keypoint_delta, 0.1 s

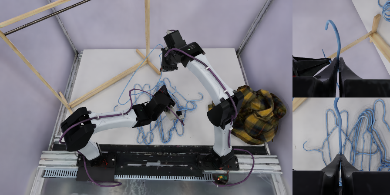R 56 705 559, -33 79 51, 94 32 11, 3. L 66 744 470, 48 39 79, -52 85 -11, 4. Camera 962, -3 87 49, 100 3 0

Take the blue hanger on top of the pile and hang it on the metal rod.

R500500500487495499513505502 L500500500503496501498504500
